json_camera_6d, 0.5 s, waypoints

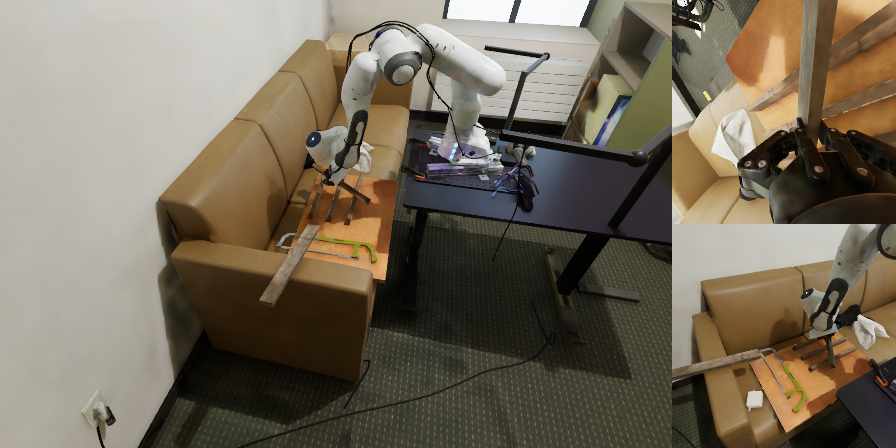R 16 -200 1730, 30 38 88, -64 76 -11, 23. Camera 1197, 0 -73 -68
{"arm": {"position": [0.016, -0.200, 1.730], "rotation": [0.710, 0.523, -0.471, -0.635, 0.764, -0.109], "gripper": 0.023}}

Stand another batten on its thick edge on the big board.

{"arm": {"position": [-0.004, -0.207, 1.735], "rotation": [0.420, 0.649, -0.635, -0.893, 0.420, -0.161], "gripper": 0.000}}
